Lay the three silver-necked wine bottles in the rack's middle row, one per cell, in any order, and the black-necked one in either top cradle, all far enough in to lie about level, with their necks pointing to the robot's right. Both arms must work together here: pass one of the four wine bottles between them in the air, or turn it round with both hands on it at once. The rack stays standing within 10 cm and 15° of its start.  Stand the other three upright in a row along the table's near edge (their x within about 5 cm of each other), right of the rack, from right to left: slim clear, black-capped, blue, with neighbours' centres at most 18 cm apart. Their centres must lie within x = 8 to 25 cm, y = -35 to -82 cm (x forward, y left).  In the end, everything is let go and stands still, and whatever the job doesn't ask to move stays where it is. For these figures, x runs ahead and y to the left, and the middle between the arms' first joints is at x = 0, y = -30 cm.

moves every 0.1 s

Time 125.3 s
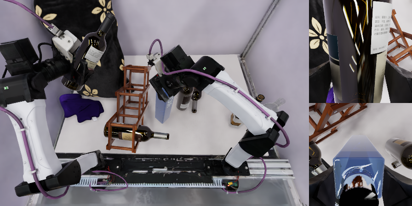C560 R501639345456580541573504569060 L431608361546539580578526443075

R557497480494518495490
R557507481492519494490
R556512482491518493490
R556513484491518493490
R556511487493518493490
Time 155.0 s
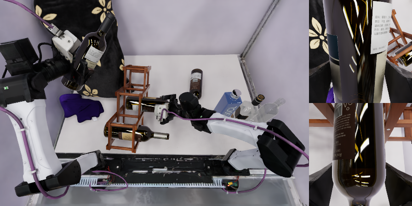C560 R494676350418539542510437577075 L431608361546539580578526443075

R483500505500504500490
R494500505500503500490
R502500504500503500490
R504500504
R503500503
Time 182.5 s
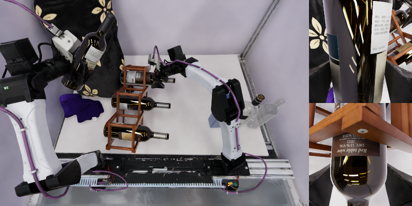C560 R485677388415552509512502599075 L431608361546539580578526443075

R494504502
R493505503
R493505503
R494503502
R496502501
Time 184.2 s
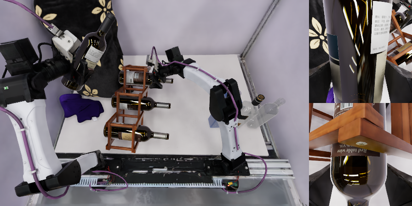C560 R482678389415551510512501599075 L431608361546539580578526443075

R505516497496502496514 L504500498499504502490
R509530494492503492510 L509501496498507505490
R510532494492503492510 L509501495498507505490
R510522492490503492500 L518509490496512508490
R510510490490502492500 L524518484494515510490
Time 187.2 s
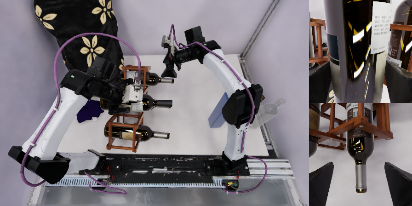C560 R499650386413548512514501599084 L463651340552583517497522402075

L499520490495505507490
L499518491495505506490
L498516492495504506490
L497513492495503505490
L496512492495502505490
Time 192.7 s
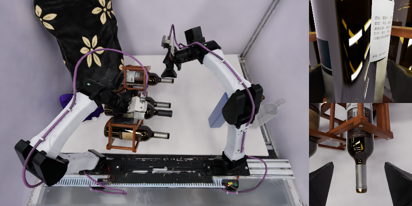C560 R499650386413547512515502599084 L464667337547588509492515401083

L495469491498499503500
L494455489
L496444481501499500500
L496442473501499498500
L497444470502499497500
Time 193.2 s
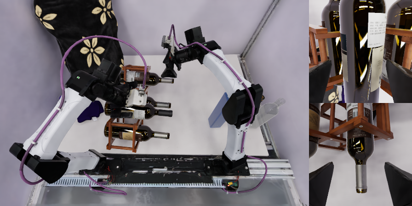C560 R499650386413547512515502599084 L466650337551585514492521403083

L496447466502498496500
L494456467500498497500
L493465470499497498500
L491479478498497500500
L491490483497497502500
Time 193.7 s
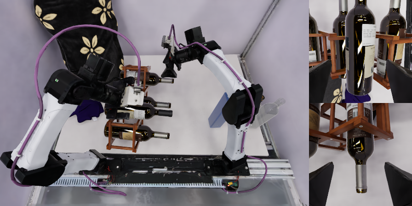C560 R499650386413547512515502599084 L468636330557580518493526404083

L489496487497498503500
L490496489497498503500
L490496490498498503500
L490495490499498502500
L492496492
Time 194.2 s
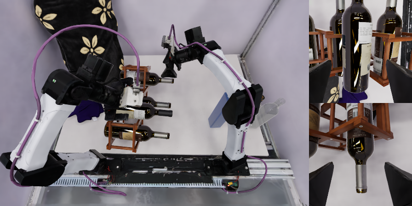C560 R499650386413547512515502599084 L467635329556581517494524403083

L493498493
L496499496
L498500499
hold
hold
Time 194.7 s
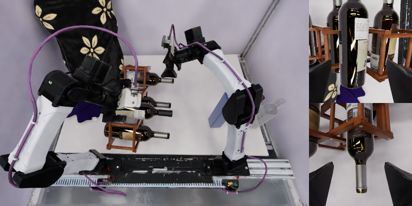C560 R499650386413547512515502599084 L465635327555582517495524403083

hold
hold
hold
hold
hold
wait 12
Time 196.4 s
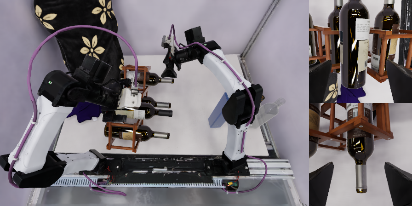C560 R499650386413547512515502599084 L465635327555582518495524403083

done
